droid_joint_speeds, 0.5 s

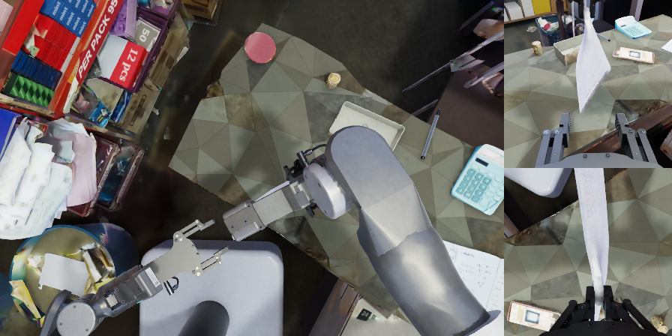R joints 114 43 -130 -85 29 -2 69, 434 -244 855, -8 15 -99, 87 50 0, 9. L joints 16 5 23 -111 11 16 -38, 345 -98 803, 48 -84 -26, -87 -50 0, 49. Camera 453 -200 1504, 3 5 -100, 0 -100 -5

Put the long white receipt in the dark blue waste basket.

[0.00, 0.00, 0.00, 0.00, 0.00, 0.00, 0.00, 1.00, -0.19, 0.00, 0.16, 0.08, -0.08, 0.11, 0.15, 0.31]
